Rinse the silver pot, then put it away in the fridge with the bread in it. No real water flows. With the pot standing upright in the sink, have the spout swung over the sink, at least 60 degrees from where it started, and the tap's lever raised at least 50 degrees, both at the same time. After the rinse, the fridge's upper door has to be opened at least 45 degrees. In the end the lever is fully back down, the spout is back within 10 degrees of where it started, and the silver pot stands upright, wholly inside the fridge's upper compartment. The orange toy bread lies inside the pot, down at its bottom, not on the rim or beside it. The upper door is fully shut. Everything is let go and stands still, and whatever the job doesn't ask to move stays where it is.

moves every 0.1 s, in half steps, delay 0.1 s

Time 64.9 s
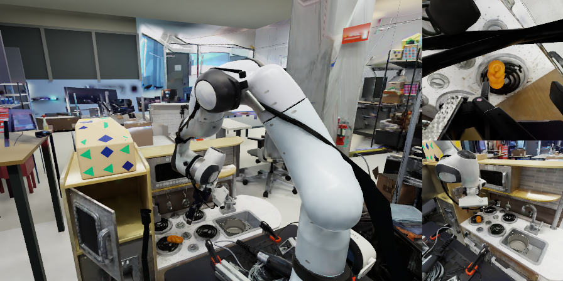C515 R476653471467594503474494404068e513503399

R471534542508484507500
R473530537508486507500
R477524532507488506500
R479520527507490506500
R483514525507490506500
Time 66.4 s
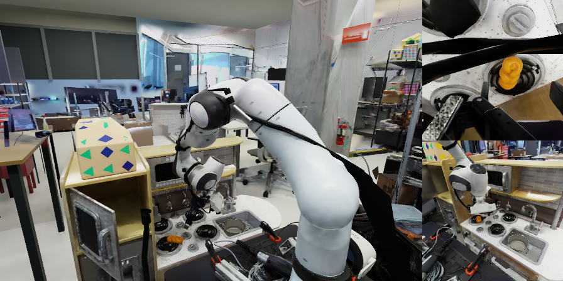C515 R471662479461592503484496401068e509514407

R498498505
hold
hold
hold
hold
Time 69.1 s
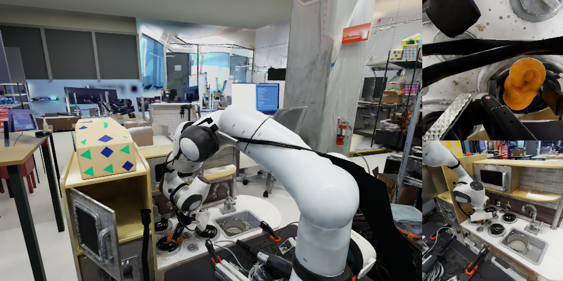C515 R455684480460592505481497402049e500536410

R504502498501500497460
R504502498499500498460
R505502498499500498464
R505504498499498498465
R505504498499498498465
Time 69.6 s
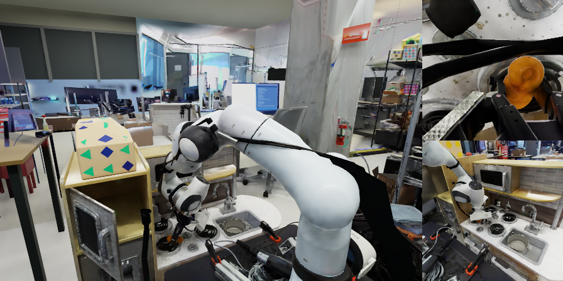C515 R454684480461592506480498402036e500535409

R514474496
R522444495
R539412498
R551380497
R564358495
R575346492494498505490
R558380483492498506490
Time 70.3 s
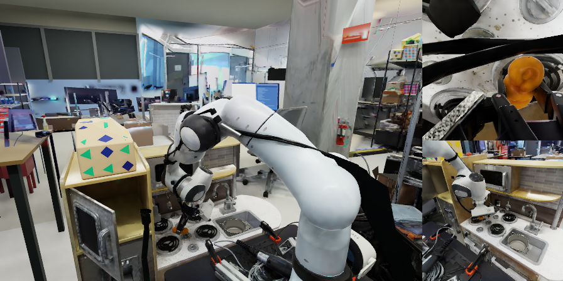C515 R463670485464593508480501402036e502525407

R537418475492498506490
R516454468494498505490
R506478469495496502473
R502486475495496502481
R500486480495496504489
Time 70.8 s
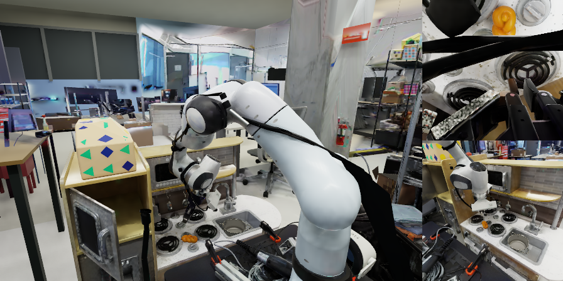C515 R468662483463593507480499402007e506516405

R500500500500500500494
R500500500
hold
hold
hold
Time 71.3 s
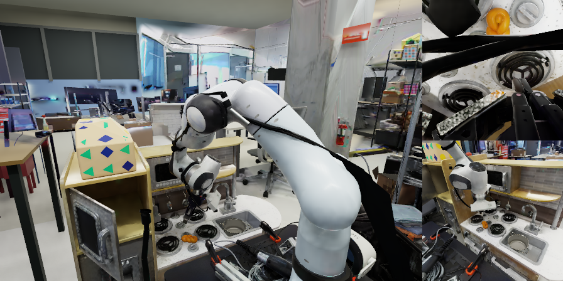C515 R468661482462592506480498402000e507515405

R500502504
R500502504
R513522509500498489540
R524538513499496483540
R530552517498496477540
R524546520500498480540
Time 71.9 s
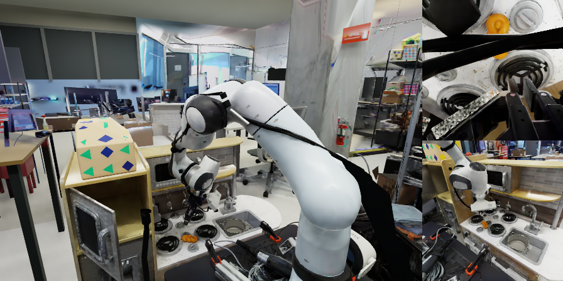C515 R470663481466594504482498402015e506516405

R520546524501498482539
R518542525502498484532
R516538526502498484523
R515536524502500486515
R513532523501500487507
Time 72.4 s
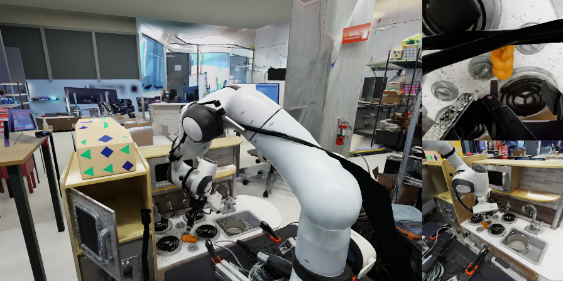C515 R474669483475597503484499401058e503521405

R512530521501500487500
R510528522501498488500
R509528520501498488500
R508524518500500491500
R506520517501500493500
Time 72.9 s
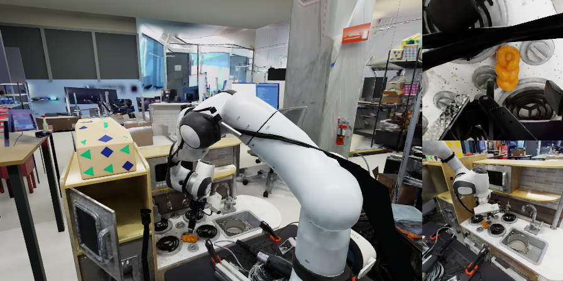C515 R476672484480598503484500401058e501524405

R502516514
R502512514
R501510513
R501510513
R500510511
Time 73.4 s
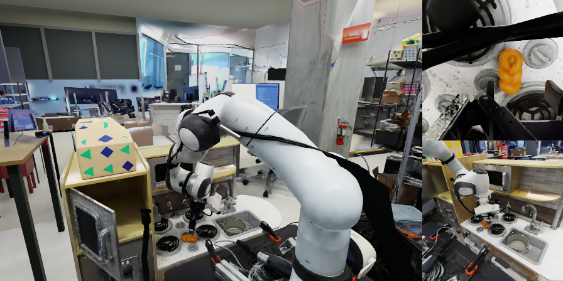C515 R477673485482598504484501401058e500526405

R500508504
R498506501
hold
hold
hold
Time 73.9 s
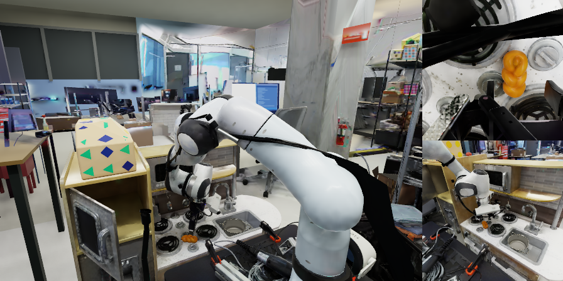C515 R476675486483599504484501401058e499528405

hold
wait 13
R494518496498498501500
R489536496498494501500
R490538498
R488550503
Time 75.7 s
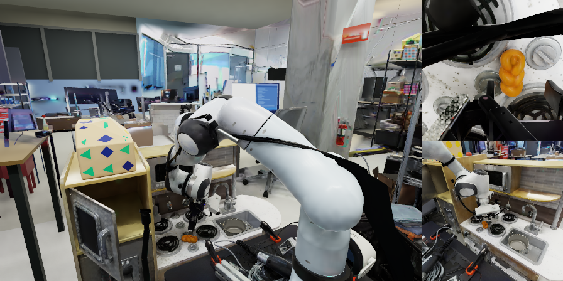C515 R476676485483599502485500401058e499529405

R489554509
R491550513500496500500
R491548515
R490546518
R490544516
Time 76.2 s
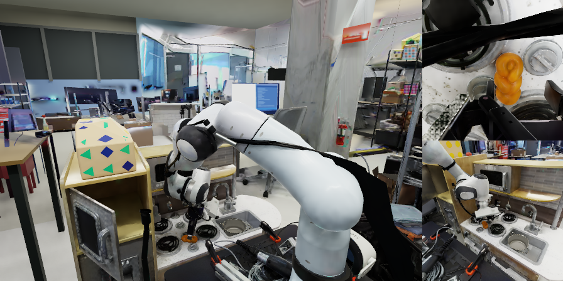C515 R475681484484599501487499401058e498533405

R489542514
R491542513
R491540513
R492538512
R492532512
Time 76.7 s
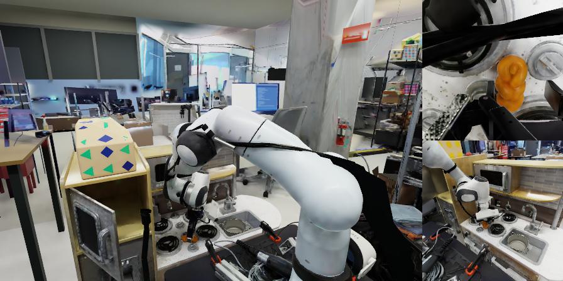C515 R474685484484599500488498401058e498536406

R492528512
R492524512
R494522511
R494520511
R494520511
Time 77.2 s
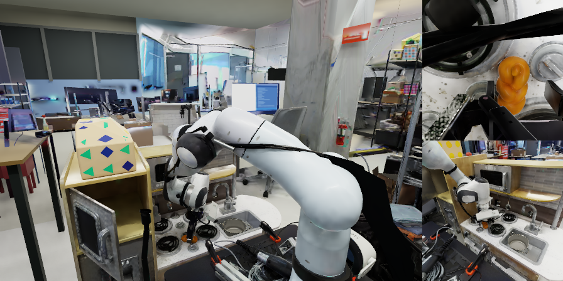C515 R474686484484599500488498401058e497538407

R496518511502502504487
R497516508503500503487
R498508505503500501460
R499502503503498501460
R499496503503498501460
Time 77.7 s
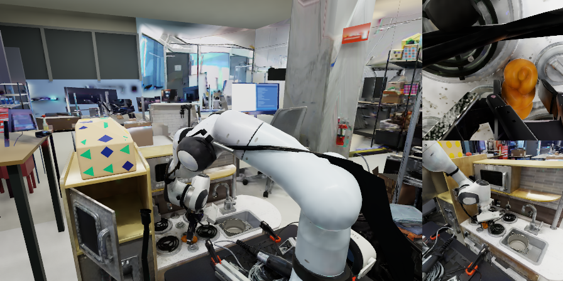C515 R473689485483599501486498401039e498540408

R500500500500500500500
R500500500500500500504
hold
hold
hold
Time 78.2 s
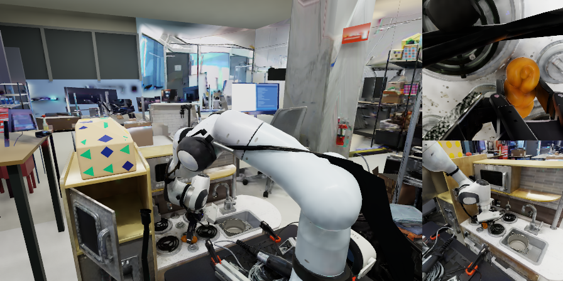C515 R473689485483598501486498401040e498540408

hold
hold
R502500499500500500461
R502500499500500500461
R501500497500500500462
R501500497500500500464
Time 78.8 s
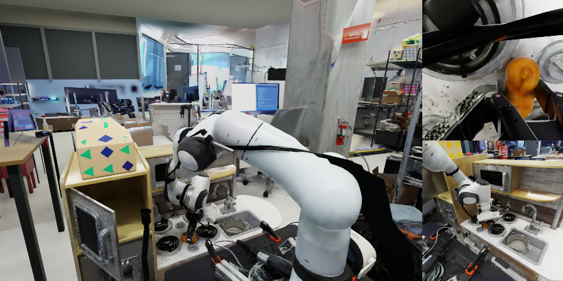C515 R473689486483598501486498401036e498539408

R501500497500500500464
R501500497500500500465
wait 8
R501480497
R504460498
R515424500
R529388500
R547354496
R560334486
R550370475493496499490
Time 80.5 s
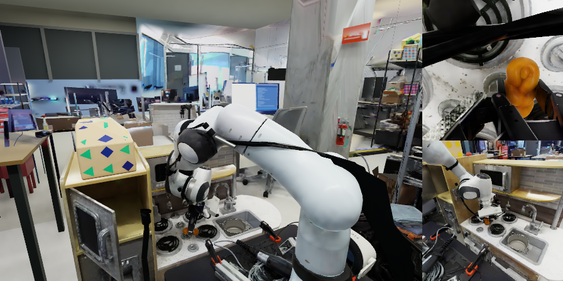C515 R476675490482598504485501401036e499532406

R537412466493496499490
R525452462492496497490
R519478465493496494490
R515486471495494494490
R512484479496496495490
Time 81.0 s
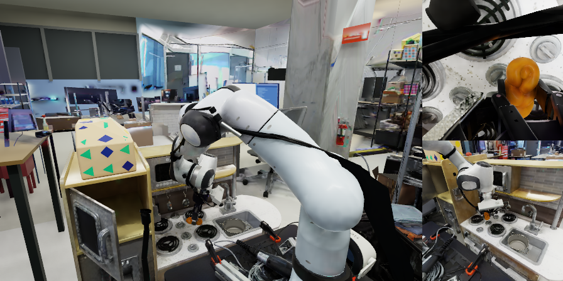C515 R479666488481598502485500401036e502522404

R509482485
R506482493
R503486497
R500492500
hold
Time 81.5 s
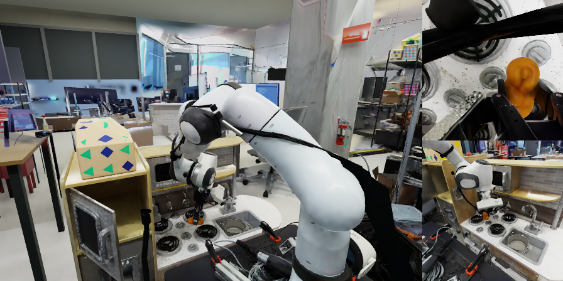C515 R481663486482598501487498401036e502520402

hold
R499506503
R499506503
R499506503
R499506503
R499506503
R499506503
R499504503
R499504503
R499504503
R497504503
R497502503
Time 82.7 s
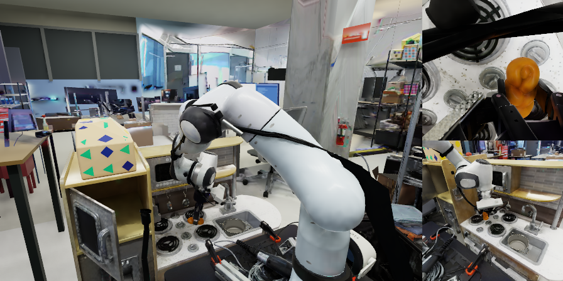C515 R481663486483598500486498401036e502519402

R495502504
R497500503
R497500503
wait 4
R514500511500504500490e506500508
R548502538501514502490e521500532
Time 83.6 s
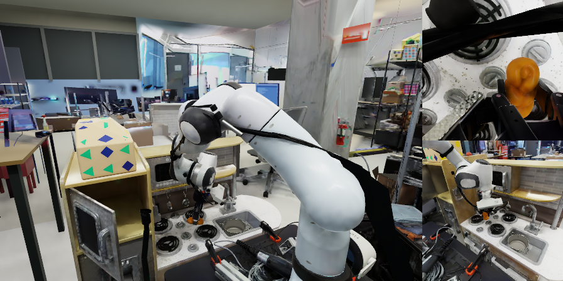C515 R481664486483598500486498401036e503520403

R600504576502528504490e547500564
R656506612502542505490e576500595
R697504630504552509490e604498618
R720502631505556511490e622498618
R714498614505554511490e627496605
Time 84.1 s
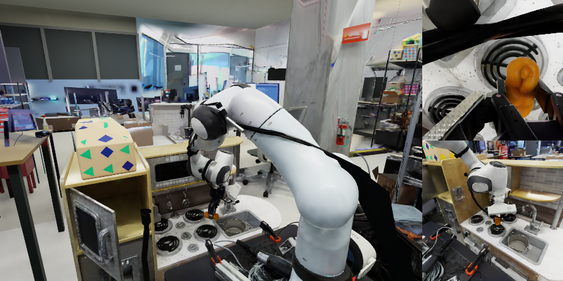C515 R509665504483598507461500408036e513521416

R680494588507546510490e613494581
R620492558506532508490e584492550
R553490529504516505490e547490522
R506488508503506503490
R485488500
